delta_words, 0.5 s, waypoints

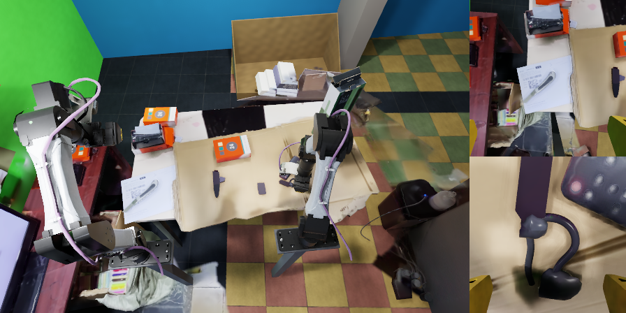R 266 1081 502, 0 100 -3, 21 3 98, 77. L -405 624 431, -7 88 48, 99 2 11, 93. Camera 1136, -2 86 50, 100 2 0

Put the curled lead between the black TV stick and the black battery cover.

R left 3 down 27 away 2 ccw 1 open 1 L right 0
